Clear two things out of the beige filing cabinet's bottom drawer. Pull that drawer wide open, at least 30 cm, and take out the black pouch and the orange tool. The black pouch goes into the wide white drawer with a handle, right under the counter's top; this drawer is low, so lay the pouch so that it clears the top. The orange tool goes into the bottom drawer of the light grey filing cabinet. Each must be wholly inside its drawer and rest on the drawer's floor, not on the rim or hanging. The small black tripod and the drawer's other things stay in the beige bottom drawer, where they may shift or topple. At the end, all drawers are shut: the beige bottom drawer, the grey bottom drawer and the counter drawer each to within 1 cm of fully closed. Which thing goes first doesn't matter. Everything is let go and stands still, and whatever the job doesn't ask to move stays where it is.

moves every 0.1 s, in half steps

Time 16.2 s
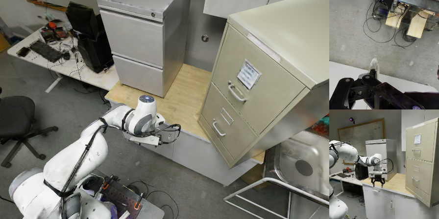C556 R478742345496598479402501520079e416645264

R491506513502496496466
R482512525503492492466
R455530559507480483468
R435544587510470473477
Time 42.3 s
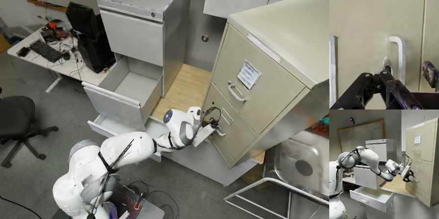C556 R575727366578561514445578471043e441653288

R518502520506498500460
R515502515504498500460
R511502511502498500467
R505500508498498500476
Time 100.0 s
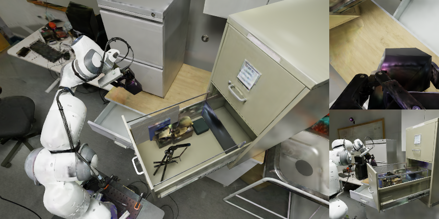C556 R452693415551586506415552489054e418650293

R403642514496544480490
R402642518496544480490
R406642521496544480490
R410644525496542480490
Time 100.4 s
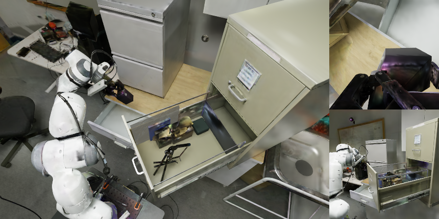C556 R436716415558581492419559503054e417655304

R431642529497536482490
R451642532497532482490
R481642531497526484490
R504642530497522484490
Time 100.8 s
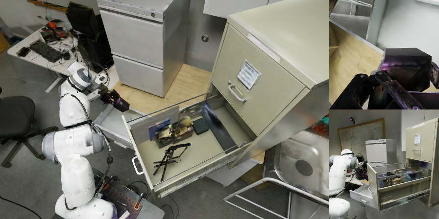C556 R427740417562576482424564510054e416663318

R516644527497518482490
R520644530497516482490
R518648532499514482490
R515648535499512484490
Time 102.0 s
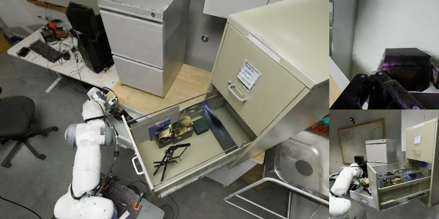C556 R432798420569565469435575512053e413694341

R502526522507502493490
R502526520507502493490
R500518520505502492526
R498514520505502492526
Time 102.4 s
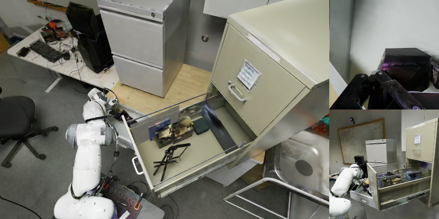C556 R432800420569565469435575513056e413696342

R495516518505502492526
R491516517505502492520
R489512517505502492512
R486510519505502492500
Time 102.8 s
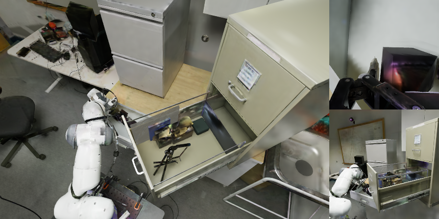C556 R430801421569566470435575513079e412698343

R478506520505502492500
R472502520505504492500
R464498519503504492500
R462494519503506492500
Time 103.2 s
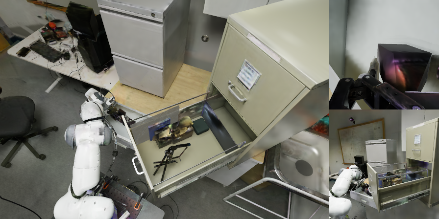C556 R426801423569566471434574513079e410699343

R463478517503506492500
R465462513501506492500
R471434510500506494500
R475412508500506496500
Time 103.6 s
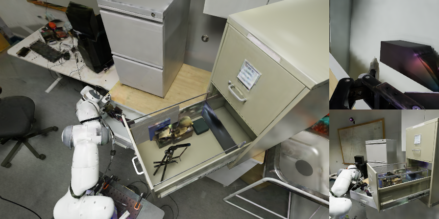C556 R421795425571565472437576514079e406700343

R480404504498506498500
R484400501
R486420499
R490444497
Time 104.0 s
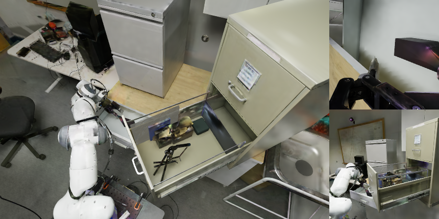C556 R419782427571565472437576515079e404696341

R493470493
R496488494
R499496492
R498496494
R498496494
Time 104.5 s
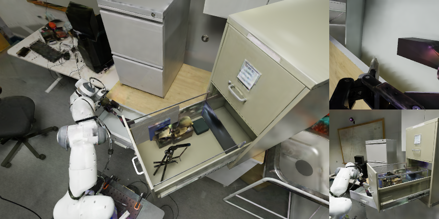C556 R418780426571565471437576515079e404695341

R498496494
R496498496
hold
R498502502
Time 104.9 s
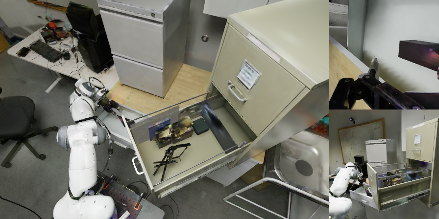C556 R418779425571564470437576515079e404696341

R500504502
R502506502
R502504502
hold
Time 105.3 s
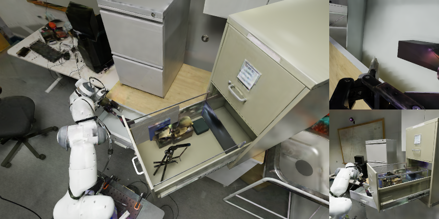C556 R418779426571564469437576515079e403697341

hold
hold
hold
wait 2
R492496495502494500460
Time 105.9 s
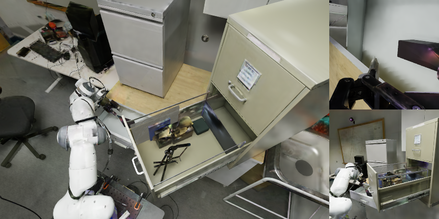C556 R418779426571564469437577515078e403696341

R485494491502488500460
R462486477504474502460
R445480465506460504460
R432468452508450505460
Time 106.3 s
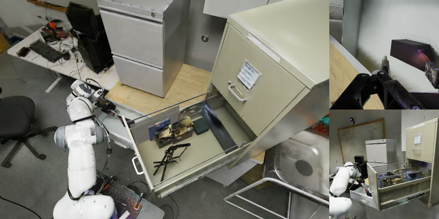C556 R413780425571565474435575511050e402693340

R429458440510442503460
R429456432510438503460
R434458426510438503467
R438466423510438503476
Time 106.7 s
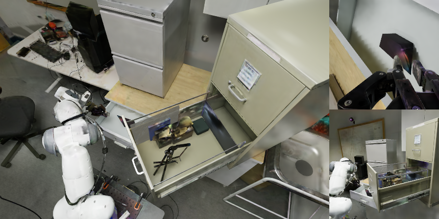C556 R396775419573569498431572494011e402676329

R440472421512440503485
R440484417512444503494
R441494415514446505500
R439516405517454507500
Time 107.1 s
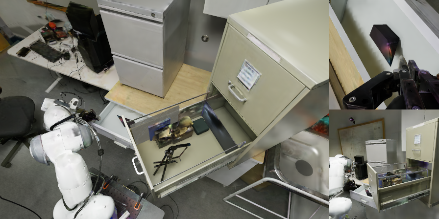C556 R384773410568571519433571478000e402665318

R438534399521462508500
R446562399523474508500
R453582406525480510500
R468600429525488508500
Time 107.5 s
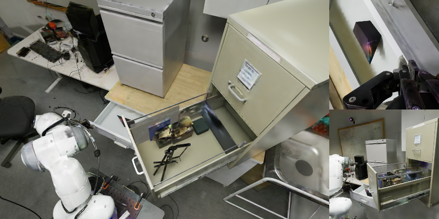C556 R375782398562571533433570476000e400661312

R478610450523492508500
R488620473523496508500
R493630491521498508500
R498612506517498507500
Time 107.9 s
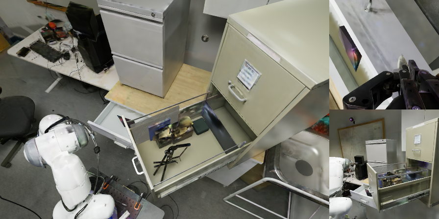C556 R375798394562567541433572483000e398665317

R497592514513498507500
R496558526509498509500
R493536534507498509500
R493520536505496508500
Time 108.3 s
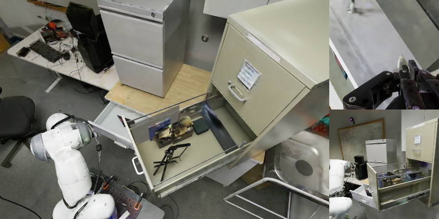C556 R377807398562566542432572486000e397671323

R495514536506496506500
R497514536504496506500
R499516536504494506500
R511516559507494507500
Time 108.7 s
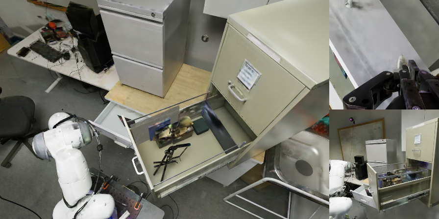C556 R378808402562566543432572487000e397672325

R523514584511494507500
R537512613515496507500
R546512632519498508500
R551512643521498508500
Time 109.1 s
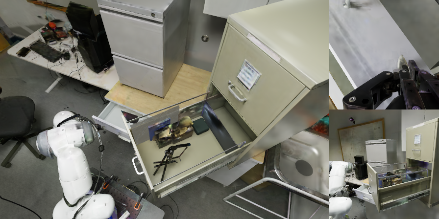C556 R384808415562563547432573491000e399676328

R552510647523498508500
R552510647525498508500
R553510645525500508500
R551510645525500508500
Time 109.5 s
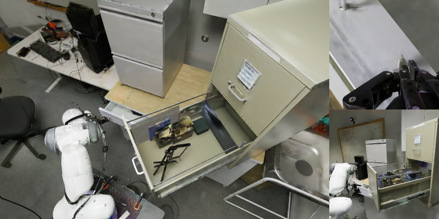C556 R393808434562559552431573499000e401682334

R553508645525500508500
R544508628523498508500
R535508609519498508500
R525508586515498507500
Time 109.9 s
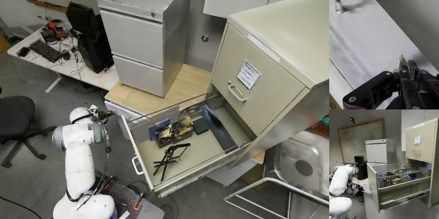C556 R400809450562554557431572507000e403690338

R517508568511498507500
R510506553509496507500
R508506547507496507500
R507506543506494506500
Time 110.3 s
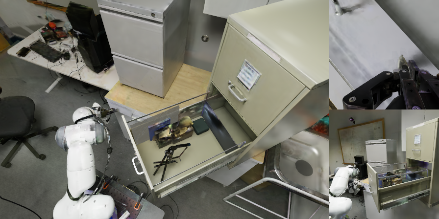C556 R403809456563552557431572510000e403694340

R505506541504494506500
R505506539504494506500
R503506538502492506500
R503506536502492506500
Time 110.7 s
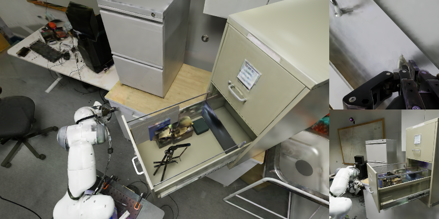C556 R405809459563552558431571511000e404696341

R503506536502492504500
R503506534502492504500
R505506539502492504500
R507506543502492504500
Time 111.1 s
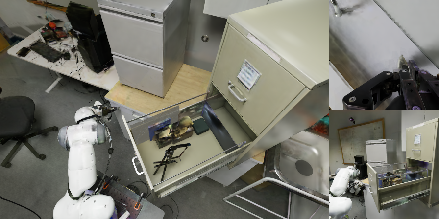C556 R405809460563552558430571511000e404696341

R508506549502492504500
R510506551502492504500
R512506553502494506500
R512506553504494506500
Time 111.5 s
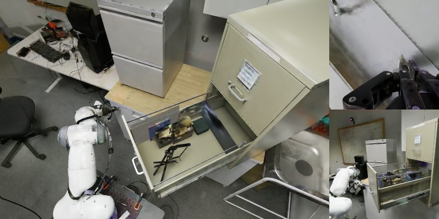C556 R405809460563553557431571511000e404696341

R512506553504494506500
R512506553504492504500
R512506553504492504500
R514504553504492504500
R500500500500500500500
hold
R500500498
hold
R495496486500500502500
R490494473502502504500
R477486438503504512500
R464478401505506518500
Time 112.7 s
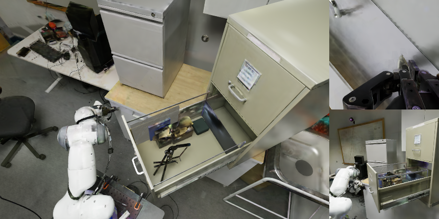C556 R405809460563553557430571511000e404696341

R453468366506508525500
R446458343506508529500
R459440336504508530500
R473426337503508532500
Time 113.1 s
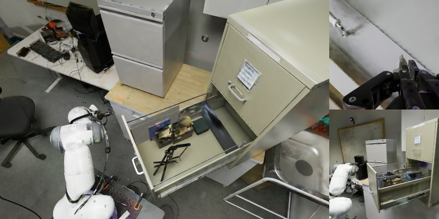C556 R397804444560558555423562518000e404683334

R504400348503510534500
R530380356501512536500
R553360366499516536500
R567346371499516536500
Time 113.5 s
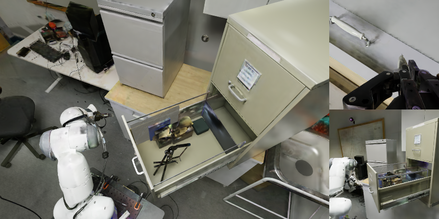C556 R400790432555565552417551525000e408667322

R570340375499514536500
R570338375499512534500
R570340375497512532500
R568342377498512530500
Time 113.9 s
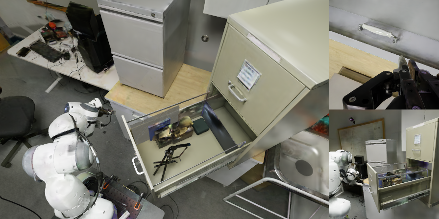C556 R413762420547576545412533535000e413651295

R566346379500512530500
R566350383502512528500
R564356381502514526500
R558364376502516526500
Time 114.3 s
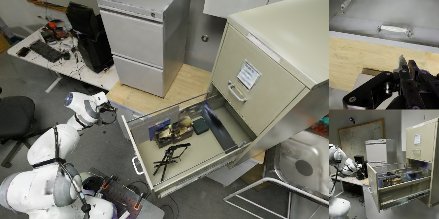C556 R424737408538583541412519543000e411646269

R547376363500520522500
R532386352500524520500
R519396339501526516500
R511402332501530516500
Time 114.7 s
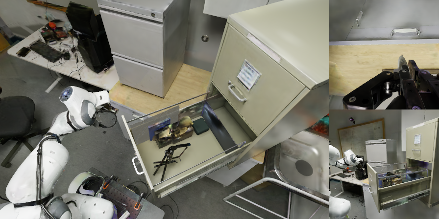C556 R431717390533587536417509555000e409648247

R512406330501532514500
R514408331501532514500
R519418337501530512500
R526424346501530510500
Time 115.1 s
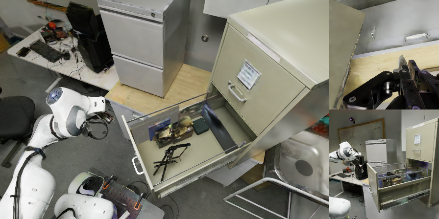C556 R433702370531590532425503566000e407655229

R541444361504526504500
R556462374506522500500
R567482393506516496500
R574498404505512492500
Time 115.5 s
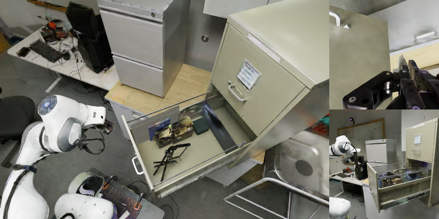C556 R440691349530590531432497574000e406664215

R572510430503510488500
R568516453501508486500
R560520477499506486500
R557520495499504488500
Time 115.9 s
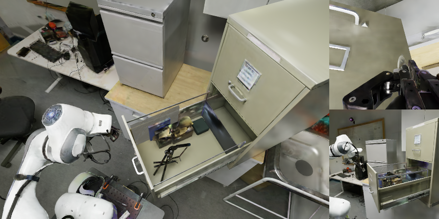C556 R448691343532589532434497575000e404668210

R556518506501504488500
R557514513501504488500
R570514524501504486500
R584514533501504486500
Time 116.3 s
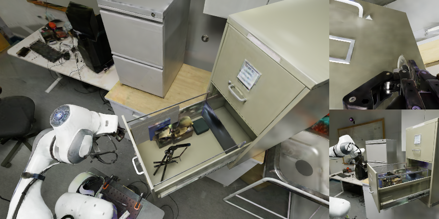C556 R454691344532589533434496575000e405667211

R609512545503506484500
R640512559504508480500
R665510573504510476500
R678510578504512476500
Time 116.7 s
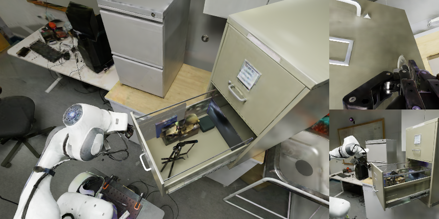C556 R465692350534587536435495576000e406664215

R682510581502512476500
R680510579502510476500
R678508578500510476500
R674508576500510478500
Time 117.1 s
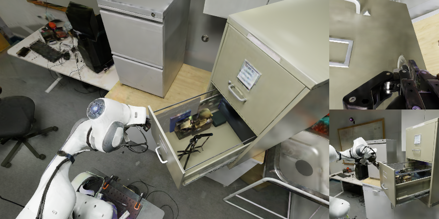C556 R485692360541583538438495578000e409656227

R671508574502508478500
R671508574502508478500
R671506574502508478500
R671506574502508478500
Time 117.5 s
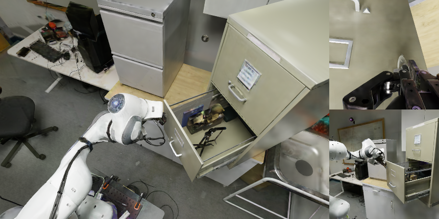C556 R503692369546580539440495580000e414650240

R671506574502508478500
R671506574502508478500
R671506574502508480500
R671504574502508480500
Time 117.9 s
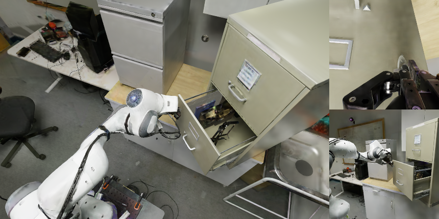C556 R522692378551576540442497581000e420646255

R673504574502508480500
R673504574504508480500
R673504574504508480500
R672502576504508480500
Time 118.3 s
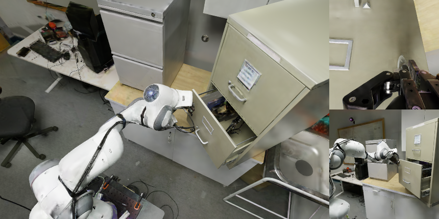C556 R538692386555573540444497583000e425646269

R653502566503506482500
R636502557501506484500
R611502545501504486500
R591502535501504488500
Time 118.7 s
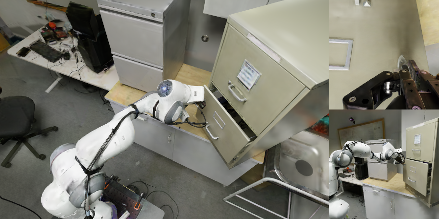C556 R554692394559570540446498584000e432649285

R576502528501502490500
R566502523501502490500
R561502521501502490500
R557502519503502492500
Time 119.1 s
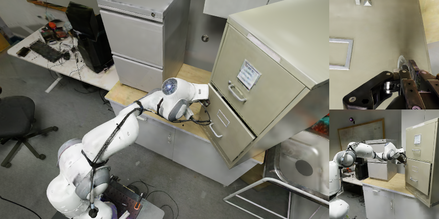C556 R559692397560569539446499584000e434651290

R555502518503500492500
R555502516503500492500
R553502516501500492500
R553502516501502492500
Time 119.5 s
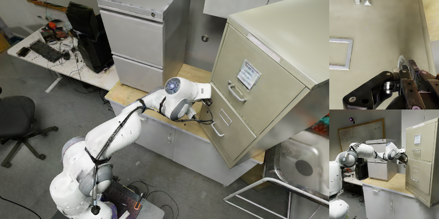C556 R562692398560569540446499584000e436653293

R553502516502502494500
R551502516502502494500
R551502516
R551502516500502494500
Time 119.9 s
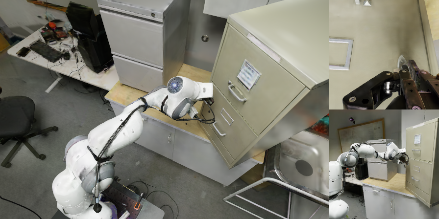C556 R564692399560569540446499584000e437654295

R553502516501502492500
R557502519503502492500
R557502519503502490500
R557502519503502490500
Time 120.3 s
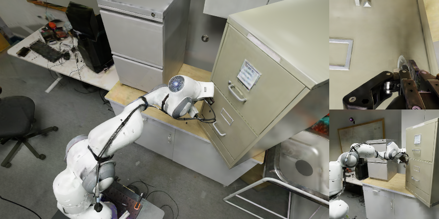C556 R564692399559571539446498584000e438654295

R557502519503502488500
R557502519503502488500
R557502519503502488500
R557502519503502488500
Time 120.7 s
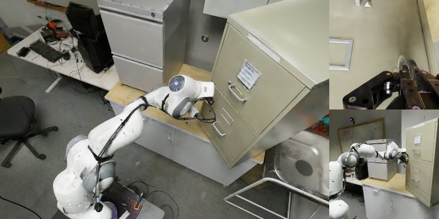C556 R564692399559571539446499584000e438654295

R557502519505502488500
R557502519505502488500
R547502512505502486500
R538500507503502486500
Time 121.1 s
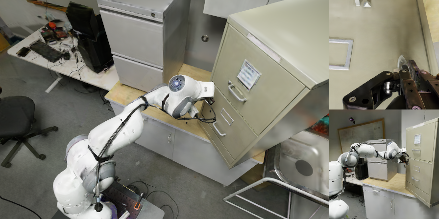C556 R564692399558571539446498584000e438654295

R511498489503502486500
R484494473503502486500
R454490454505502488500
R423488436507502493500
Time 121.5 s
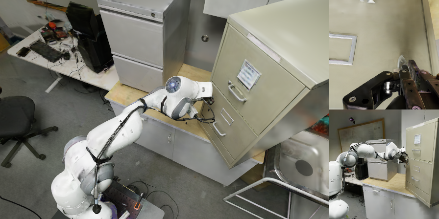C556 R564691398562568539446502584000e437653293

R394494423506502498540
R376498418504500502540
R368502417504498504540
R366504417504498504540
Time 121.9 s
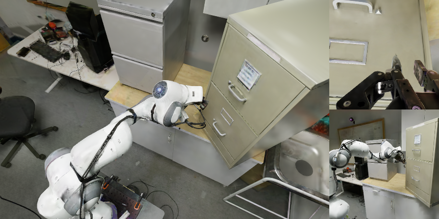C556 R552686387565566538447502585023e429648278

R372508422504498504540
R377508428504498504540
R400510442502498504540
R421512454502498504535
